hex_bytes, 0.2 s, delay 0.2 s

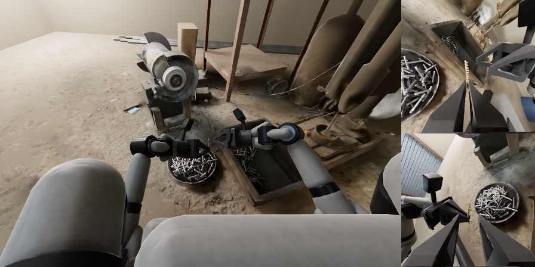R 64 470 416, -83 46 32, 56 68 48, 38. L 23 503 398, 83 45 32, 56 -68 -48, 6. Base. Camera 748, 0 72 69, 100 0 0

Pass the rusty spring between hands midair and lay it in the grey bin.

80F80F85A7F180A7FB939800800800800800800FCD800800800
